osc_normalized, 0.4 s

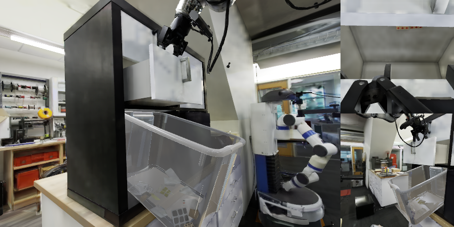R 731 27 582, 59 1 -80, 1 100 2, 76. Camera 376 521 337, 57 -82 4, -82 -57 -5

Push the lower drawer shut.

[-0.319, 0.019, -0.021, 0.011, 0.002, -0.013, -0.10]
